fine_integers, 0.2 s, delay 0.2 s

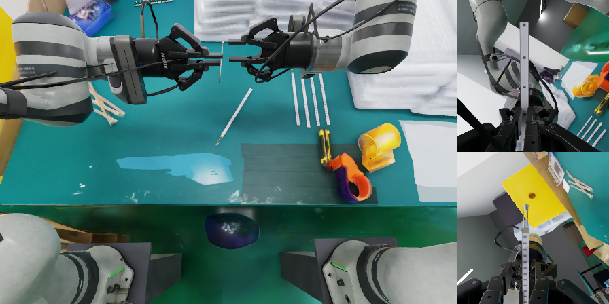R 473 -23 304, 2 100 0, -50 1 -87, 33. L 424 17 330, -3 -100 0, -50 2 -87, 10. Camera 67 -1 704, 37 -1 -93, -2 -100 0
47286,-2282,30351,-15303,4245,3924,3283,42351,1652,33037,4815,-19251,19043,1001

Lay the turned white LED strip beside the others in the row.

47633,-211,30280,-15302,4247,3935,3233,42355,1649,33042,4818,-19245,19046,11
